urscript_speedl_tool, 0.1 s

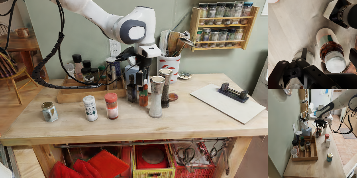R 35 399 695, -2 100 -1, 31 2 95, 77. Camera 510, -1 51 86, 100 3 0

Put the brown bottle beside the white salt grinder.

speedl(in_tool([0.000, 0.000, 0.000, 0.00, 0.00, 0.00]), a=5)
rq_move(33)
